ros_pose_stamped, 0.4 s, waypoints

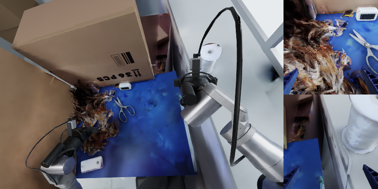R 533 -394 281, 73 -14 -66, -20 -98 -1, 103. L 436 236 168, 79 -8 -60, -11 -99 -1, 103. Camera 252 -258 850, 39 19 -90, -12 -96 -25
right_pose: {position: {x: 0.5334, y: -0.3945, z: 0.2811}, orientation: {x: 0.908, y: -0.092, z: 0.408, w: 0.038}}
right_gripper: {position: 0.1029}
left_pose: {position: {x: 0.4357, y: 0.2359, z: 0.1681}, orientation: {x: 0.894, y: -0.054, z: 0.445, w: 0.019}}
left_gripper: {position: 0.1034}

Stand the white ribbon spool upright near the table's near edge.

right_pose: {position: {x: 0.5440, y: -0.4813, z: 0.3048}, orientation: {x: 0.906, y: -0.034, z: 0.422, w: 0.018}}
right_gripper: {position: 0.1033}
